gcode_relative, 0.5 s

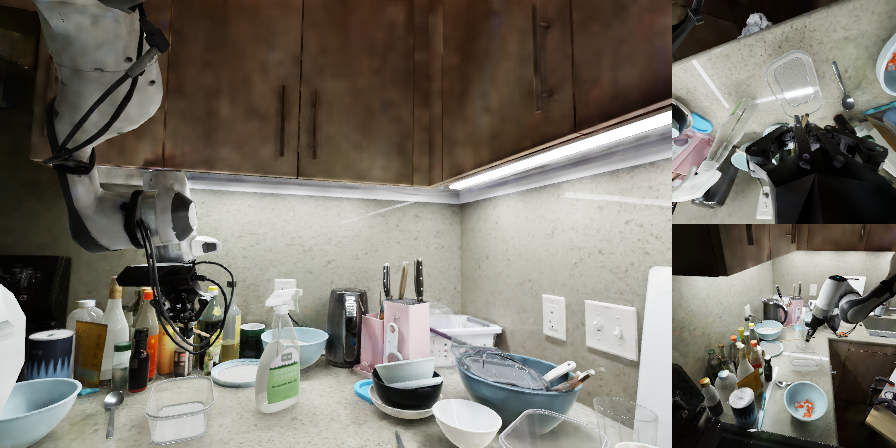R 527 270 193, 27 5 -96, -31 95 -4, 8. Camera -29 -295 383, 93 37 7, 37 -93 3

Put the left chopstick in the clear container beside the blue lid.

G91 G1 X-57.6 Y-19.1 Z-40.3 A1.8 B0.3 C3.7 S0.4
